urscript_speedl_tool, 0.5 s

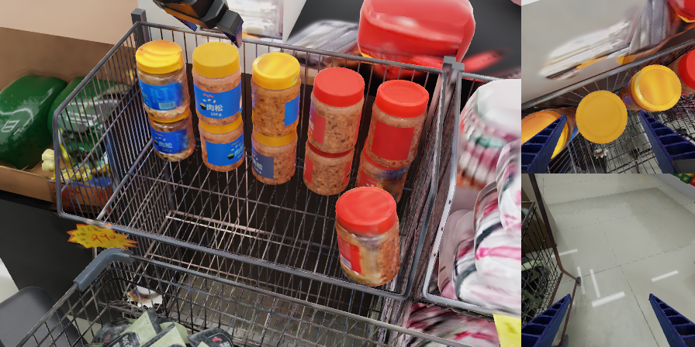R -308 567 -89, 67 56 -49, -58 -2 -81, 103. L -76 488 835, 34 81 47, 82 -1 -58, 97. Camera 792, 0 71 71, 100 0 0

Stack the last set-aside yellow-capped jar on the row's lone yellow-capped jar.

speedl(in_tool([0.000, 0.000, 0.000, 0.00, 0.00, 0.00]), a=5) # right
rq_move(0) # right
speedl(in_tool([0.042, -0.001, -0.067, 0.00, -0.10, 0.00]), a=5) # left
rq_move(14) # left
